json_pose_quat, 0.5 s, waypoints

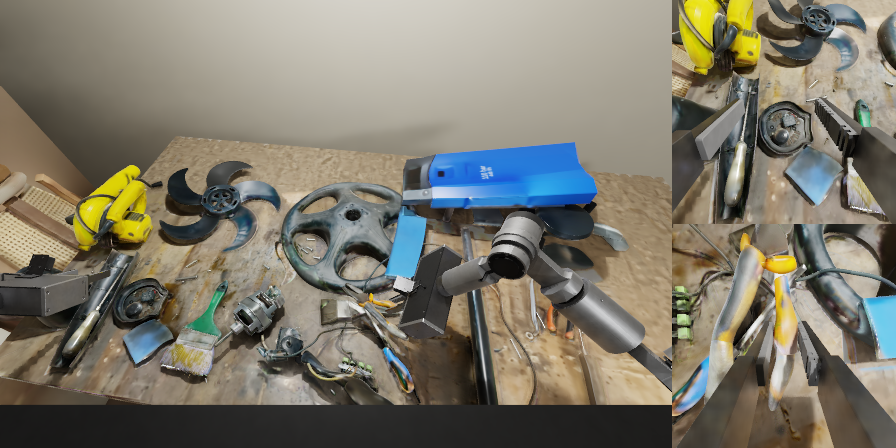R 475 -119 88, 25 38 -89, 91 -40 8, 19. L 489 496 194, 71 -3 -70, -4 -100 0, 60. Base. Camera 144 1 731, 66 1 -75, 0 -100 -1
{"right": {"position": [0.475, -0.119, 0.088], "rotation": [0.091, -0.809, -0.540, -0.214], "gripper": 0.019}, "left": {"position": [0.489, 0.496, 0.194], "rotation": [0.007, 0.923, -0.018, 0.385], "gripper": 0.060}, "base": [0.000, 0.000, 0.000]}

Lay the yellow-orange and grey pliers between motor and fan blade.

{"right": {"position": [0.499, -0.074, 0.121], "rotation": [0.091, -0.807, -0.541, -0.217], "gripper": 0.000}, "left": {"rotation": [0.007, 0.922, -0.019, 0.386]}, "base": [0.000, 0.000, 0.001]}
